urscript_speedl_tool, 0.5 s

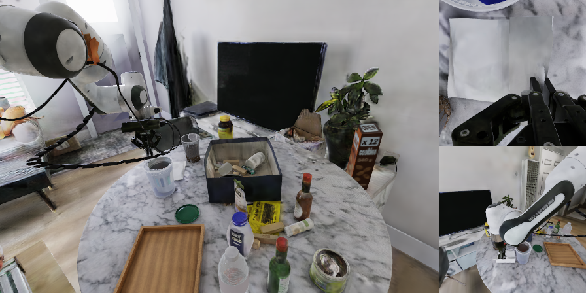R -344 470 844, 1 100 -4, -99 0 -12, 9. Camera 575, -3 48 88, 100 7 0

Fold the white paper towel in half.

speedl(in_tool([-0.002, 0.001, -0.001, 0.00, 0.00, 0.00]), a=5)
rq_move(254)
